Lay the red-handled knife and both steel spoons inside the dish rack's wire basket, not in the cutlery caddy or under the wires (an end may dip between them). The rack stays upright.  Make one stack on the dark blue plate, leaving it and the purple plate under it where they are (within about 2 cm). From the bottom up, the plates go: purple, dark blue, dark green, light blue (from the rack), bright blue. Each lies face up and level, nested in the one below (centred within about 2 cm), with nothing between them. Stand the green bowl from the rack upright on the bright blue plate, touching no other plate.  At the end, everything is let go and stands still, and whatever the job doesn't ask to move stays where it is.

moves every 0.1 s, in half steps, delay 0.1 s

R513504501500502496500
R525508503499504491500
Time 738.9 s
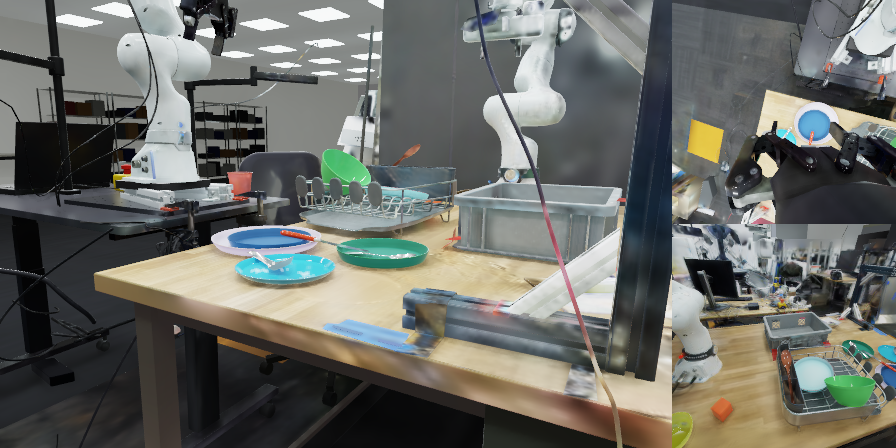C510 R429459495474596494531514594089e373365588

R562522508496508479500
R594534514494512468500
R622544520492516460500
R636550525491520456500
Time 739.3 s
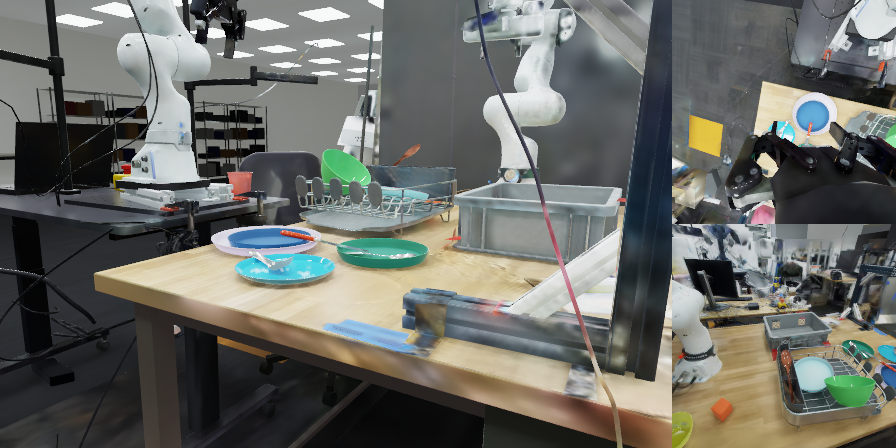C510 R440462495485599493536512592089e374365587

R644554525491522452500
R646554526492522450500
R636550525492522453500
R627546521493520455500
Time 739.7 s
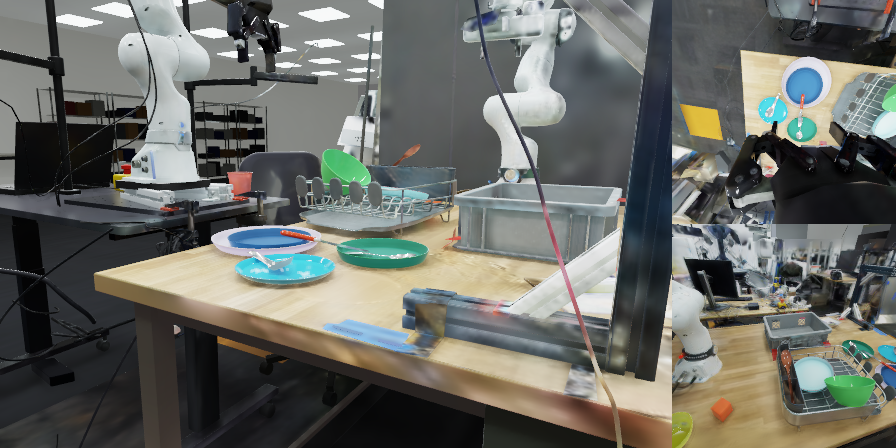C510 R462470498509599488547506588089e376365585

R598536516495518465500
R572528513496514474500
R542514507498510485500
R524506504498506489500
